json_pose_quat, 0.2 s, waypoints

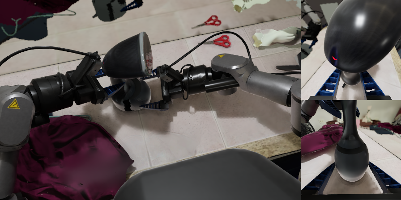R 453 -46 50, 16 93 -34, 99 -17 -1, 99. L 461 26 166, 31 -85 -44, -94 -34 0, 46. Camera 130 6 741, 38 -10 -92, -24 -97 0
{"right": {"position": [0.453, -0.046, 0.050], "rotation": [0.372, -0.628, -0.525, -0.438], "gripper": 0.099}, "left": {"position": [0.461, 0.026, 0.166], "rotation": [0.306, 0.694, -0.486, 0.434], "gripper": 0.046}}

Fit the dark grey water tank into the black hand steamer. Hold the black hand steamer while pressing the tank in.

{"right": {"position": [0.452, -0.040, 0.048], "rotation": [0.373, -0.628, -0.527, -0.435], "gripper": 0.058}, "left": {"rotation": [0.305, 0.694, -0.486, 0.435], "gripper": 0.000}}
